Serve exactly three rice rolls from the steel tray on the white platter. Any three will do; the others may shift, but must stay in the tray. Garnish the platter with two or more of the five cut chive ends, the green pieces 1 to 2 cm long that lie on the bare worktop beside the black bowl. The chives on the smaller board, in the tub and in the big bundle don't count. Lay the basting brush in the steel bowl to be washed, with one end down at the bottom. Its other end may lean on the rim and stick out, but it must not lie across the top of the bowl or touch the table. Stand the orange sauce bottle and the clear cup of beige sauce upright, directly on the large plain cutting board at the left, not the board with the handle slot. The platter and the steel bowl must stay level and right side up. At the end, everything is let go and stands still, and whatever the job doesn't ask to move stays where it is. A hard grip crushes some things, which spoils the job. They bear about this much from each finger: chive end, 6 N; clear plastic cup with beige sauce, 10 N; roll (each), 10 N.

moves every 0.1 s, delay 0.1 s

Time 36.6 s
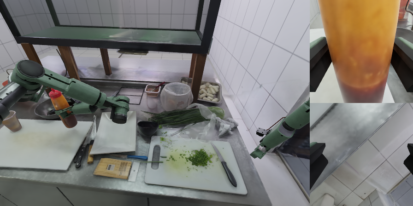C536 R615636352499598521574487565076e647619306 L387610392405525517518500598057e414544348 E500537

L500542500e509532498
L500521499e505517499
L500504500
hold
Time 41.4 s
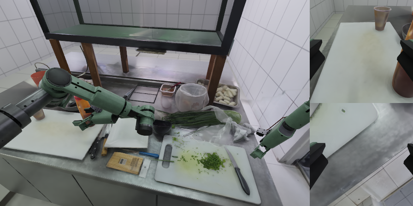C537 R610639353499598521574487566076e642622307 L408613377405525517517500598074e430550343 E500537

B495498521
B494498521
B494498522
B494498522
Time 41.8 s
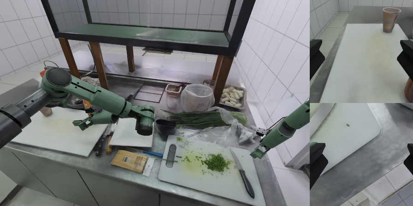C537 R607642346499598521575487565076e639625299 L406616373405525518518500598074e427553338 E500537

B495498522
B495498522
B495498522
B495498522
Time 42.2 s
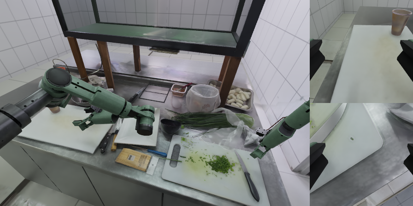C537 R607642346499598521575487565076e639625300 L406616373405525518518500598074e427553338 E500537

B495498522
B495498522
B495498521
B495498521
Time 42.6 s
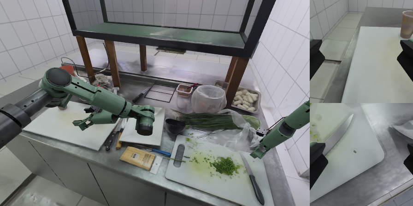C538 R610645348499598521575487565076e641628302 L409619375405525518519500598074e429555341 E500537

B494498522
B494498522
B494498522
B495498522
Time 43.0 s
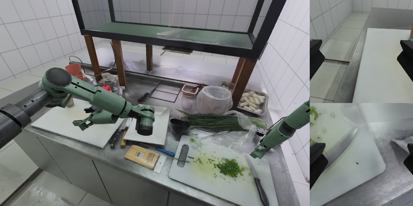C538 R610645348499598521575487565076e641628302 L409619375405525518519500598074e429555341 E500537

B495498522
B495498522
B495498522
B495498522
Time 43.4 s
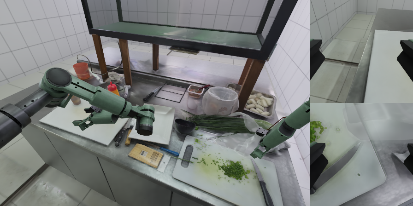C537 R609641350499598521575487565076e640624303 L408615377405525518519500598074e428552343 E500537

B495498521
B494498522
B494498522
B494498522
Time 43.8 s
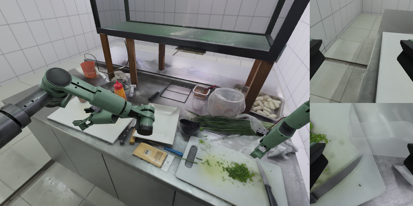C537 R609641350499598521575487565076e640624303 L408615377405525518519500598074e428552343 E500537

B495499522
B495499522
B495498521
B495498521
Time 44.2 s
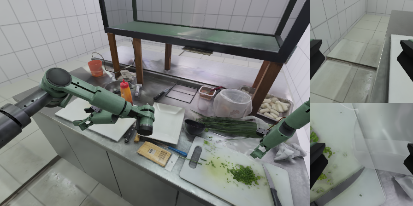C537 R611638348499598521575487565076e643621301 L410612373405525517518500598074e431549339 E500537

B494498522
B494498522
B494498522
B495499522
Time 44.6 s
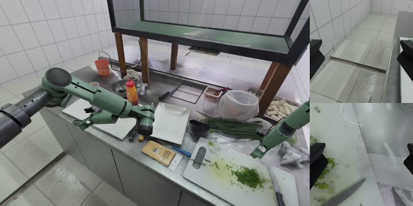C537 R611638348499598521575487565076e643621301 L410612373405525517518500598074e431549339 E500537

B495499522
B495499522
B495498522
B495498522
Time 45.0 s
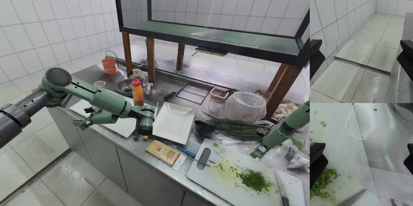C537 R611641349499598521575487565076e644624303 L410615375405525517518500598074e431552341 E500537

B495498522
B494499521
B494499521
B494499522
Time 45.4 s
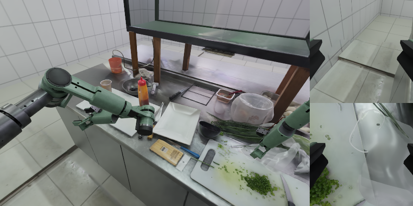C537 R611641349499598521575487565076e643624303 L410615375405525517518500598074e431552341 E500537

B495498522
B495498522
B495498522
B494499522
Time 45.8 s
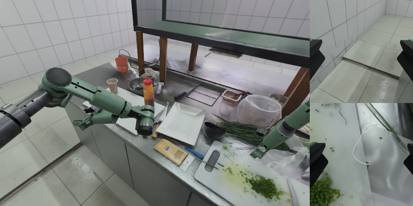C537 R612640351499598521574487566076e644623305 L410614376405525517517500599074e431550342 E500537

B494499522
B494499522
B495499522
B496499516
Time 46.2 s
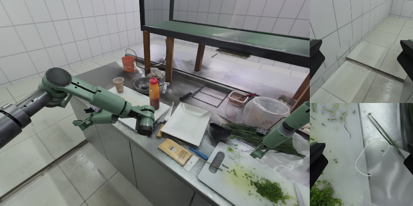C537 R612640351499598521574487566076e644623305 L410614376405525517517500599074e431550342 E500537

B497499510
B498500506
hold
hold
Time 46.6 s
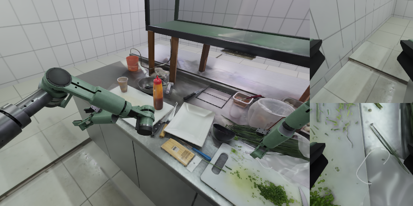C537 R612640351499598521574487566076e644623305 L411614376405525517518500598074e432550342 E500537

hold
hold
E295500
E295500
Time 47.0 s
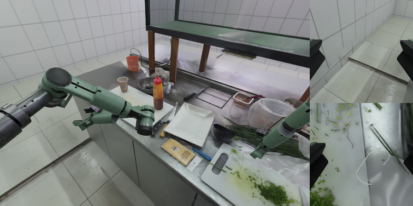C537 R612640351499598521574487566076e644623305 L411614376405525517518500598074e432550342 E495537

E343500
E413500
E478500
hold
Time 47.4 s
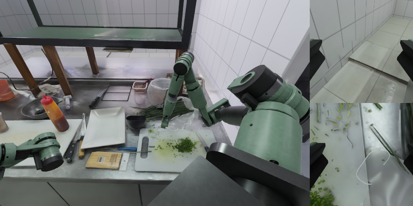C537 R515642392485598515514487598076e569625378 L346616280416525451450500586074e384553268 E459537

hold
R500500500500500500464
R500500500500500500464
R500500500500500500474
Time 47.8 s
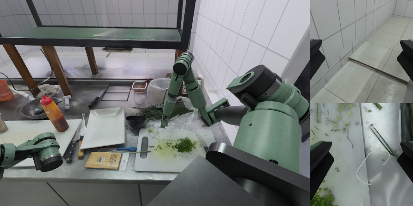C537 R515642392485598515514487598057e569625378 L345616280416525451449500586074e383553267 E459537

R500500500500500500493
R500500500500500500505
hold
hold
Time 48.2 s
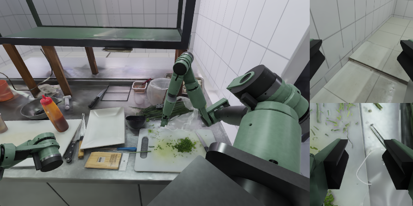C537 R515642392485598515514487598038e569625378 L345616280416525451449500586074e383553267 E459537

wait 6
R498500501499499500500e500500500
R493501505498496501500e500500500
R488502510496492503500e500500499
R484503514494489505500e500500499
R480504518493488507500e499500500
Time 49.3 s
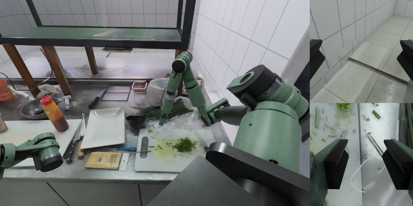C537 R511643395481598510504491599038e569625378 L345616280416525451449500586074e383553267 E459537

R478505521493487508500e498499500
R479505523493486509500e498499501
R480506524494487511500e499499500
R481507524496489512500e500500499
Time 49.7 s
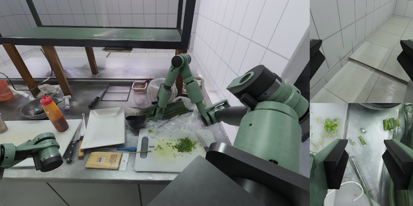C537 R501645404468595494483500599038e569624378 L345616280416525451449500586074e383553267 E459537

R484507522497491511500e499500500
R488507518498492509500e499500500
R491505514499494508500e499500500
R495503508499497505500e500500500
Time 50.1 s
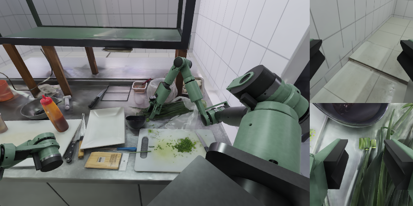C537 R495648413455588486469500595038e568624378 L345616280416525451449500586074e383553267 E459537

R498501503e500499501
hold
hold
hold
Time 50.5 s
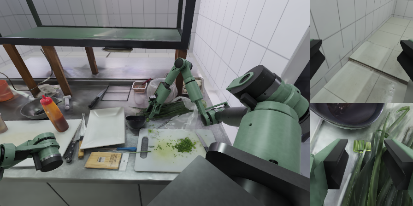C537 R494649414453587484467500594038e568625377 L345616280416525451449500586074e383553267 E459537

hold
R496509498500501500500e500504495
R488526495500503500500e500512486
R486529493e499513485
R494514495e499506493
R500503498
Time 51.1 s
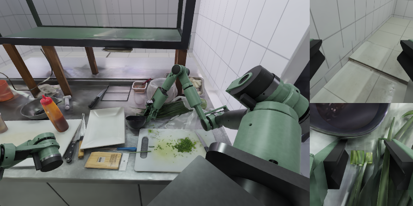C537 R489656413452586485469499595038e568628373 L345616280416525451449500586074e383553267 E459537

hold
hold
hold
R501501500e503499501
R503503500e509499502
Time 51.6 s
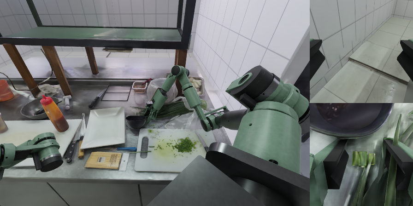C537 R489657412452586485469500595038e568628373 L345616280416525451449500586074e383553267 E459537

R503503500e510499502
R502502500e505499501
hold
hold
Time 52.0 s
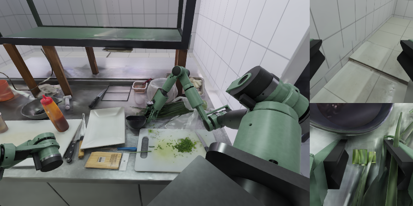C537 R490657412452586485469499595038e571628373 L345616280416525451449500586074e383553267 E459537

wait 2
R500500500500501500486
R500500500500501500486
R500500500500500500491
hold
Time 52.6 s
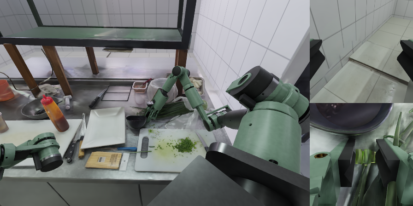C537 R490657412452586485470499595022e571628373 L345616280416525451449500586074e383553267 E459537

hold
hold
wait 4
R502489502e498495506
R508461507e495483520
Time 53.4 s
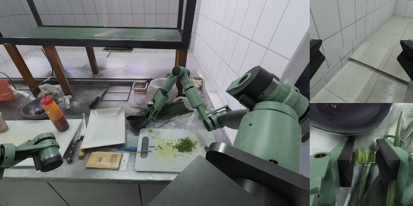C537 R491657412452587485470500595023e571627375 L345616280416525451449500586074e383553267 E459537

R517433510e492470533
R524420510e492463537
R525428507e494464533
R518453504e497475521
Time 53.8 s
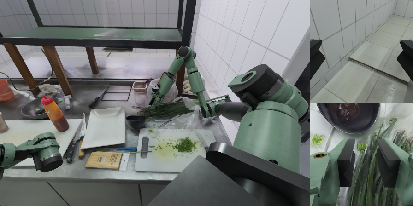C537 R499631415453587485470501595023e569617385 L345616280416525451449500586074e383553267 E459537

R507481501e499490508
R501496500
hold
hold
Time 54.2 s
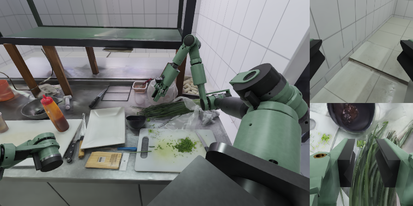C537 R502621417452587486470500595023e568611390 L345616280416525451449500586074e383553267 E459537

hold
R500500500500500500516
R500500500500500500516
R500500500500500500511
hold
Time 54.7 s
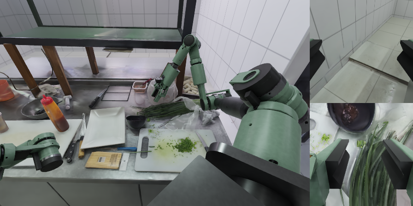C537 R502621417452587486470500595037e568611390 L345616280416525451449500586074e383553267 E459537

hold
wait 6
R494517500e502509493
R484554497e508528476
R481582492e514541462
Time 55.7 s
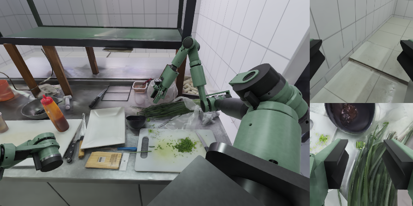C537 R500628416452586486470499595037e569614387 L345616280416525451449500586074e383553267 E459537

R488570490e513532467
R497531494e506513486
R500506498
hold
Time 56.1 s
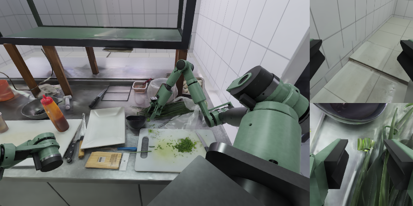C537 R496650413453587485470500595037e573625377 L345616280416525451449500586074e383553267 E459537

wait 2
R495508499e498502497
R486525496e497509490
R485528494e497510488
R493515496e498505494
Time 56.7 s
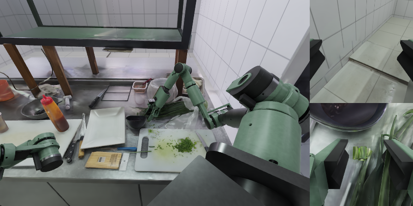C537 R491655413451586486470499595037e572627375 L345616280416525451449500586074e383553267 E459537

R499504499
hold
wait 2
R501499501500501500500e502499502
R502497501500503500500e508497504
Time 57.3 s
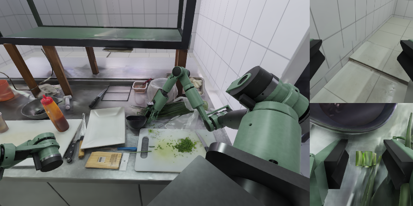C537 R491658412452586485470500595037e572628373 L345616280416525451449500586074e383553267 E459537

R502497501e510497504
R502499501e505498503
hold
hold
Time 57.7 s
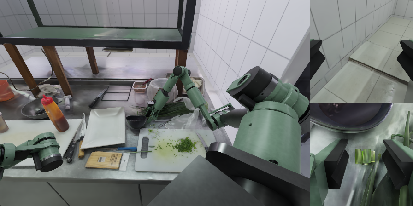C537 R491657412452586486472500596037e575627374 L345616280416525451449500586074e383553267 E459537

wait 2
R500500499e502499501
R500502499e507497503
R501503500e508497503
Re504498502
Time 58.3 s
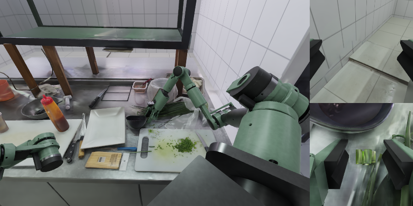C537 R491657412451586486472499596037e576627374 L345616280416525451449500586074e383553267 E459537

hold
hold
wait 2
R500500500499500499486
R500500500499500499486
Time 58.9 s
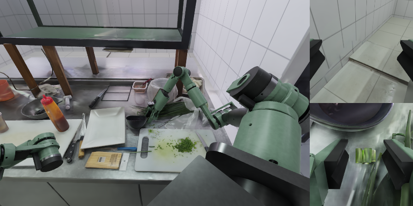C537 R491658412452586486472500596035e577627375 L345616280416525451449500586074e383553267 E459537

R500499500500500500491
hold
hold
hold
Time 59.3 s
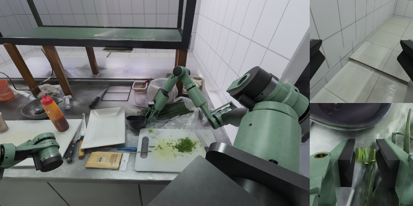C537 R491657412452587486473500596022e577626376 L345616280416525451449500586074e383553267 E459537

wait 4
R502488502e500496505
R508460507e499484519
R516432510500500501500e499470531
R524420509e500463535
R526428506e500464531
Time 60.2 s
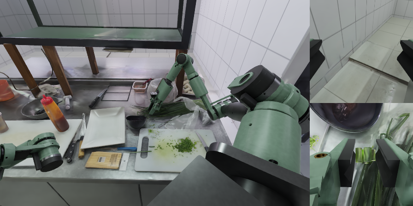C537 R497638414453587485472502596022e577618384 L345616280416525451449500586074e383553267 E459537

R519453503e501475520
R507482501e501490508
R501496501
hold
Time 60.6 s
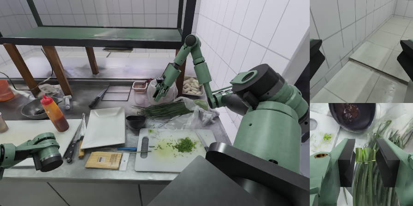C537 R504621416452587486472500596022e577609392 L345616280416525451449500586074e383553267 E459537

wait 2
R495501499e497500501
R483502495500499500500e491500501
R468504490500497500500e484499502
R455504485499496501500e477499503
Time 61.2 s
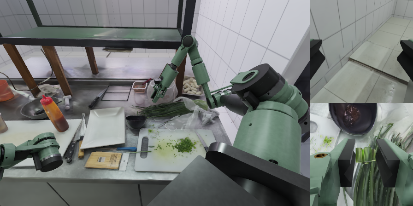C537 R499622414453587485471501596022e574609392 L345616280416525451449500586074e383553267 E459537

R444504479499496501500e472498503
R437505473499495501500e468496503
R434505469499495501500e465494502
R434504466500495501500e464492502
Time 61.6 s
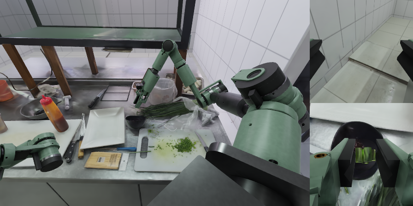C537 R474625404453586481466502594022e562608393 L345616280416525451449500586074e383553267 E459537

R436504464501495501500e464490502
R442505464501496500500e465488501
R449505466501497499500e468487501
R456504470502497500500e472486501
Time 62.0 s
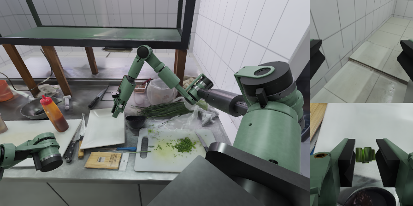C537 R448628388454586478460502592022e547603393 L345616280416525451449500586074e383553267 E459537

R466503476502497500500e478488501
R476503483e483490500
R486501490e490494500
R495500496e496497500
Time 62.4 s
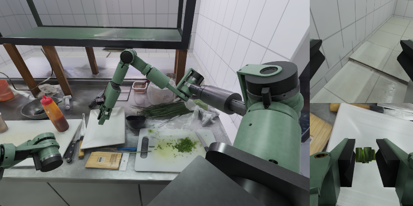C537 R435629379455587479458500591022e539599393 L345616280417525451449500586074e383553267 E459537

hold
hold
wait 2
R498525501e506512495
R499574501e519536484
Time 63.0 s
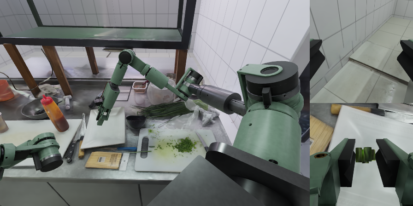C537 R434631378455586479457500590022e539600393 L345616280416525451449500586074e383553267 E459537

R504584499e523540481
R505543498e512520490
R501508499
hold
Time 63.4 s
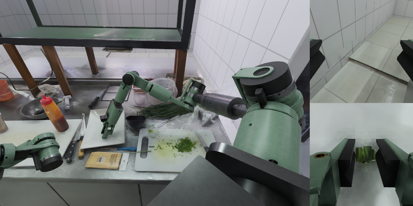C537 R435654379455587479458501591022e545611388 L345616280416525451449500586074e383553267 E459537

hold
hold
R500500500501500500511
R500500500501500500511
R500500500500500500508
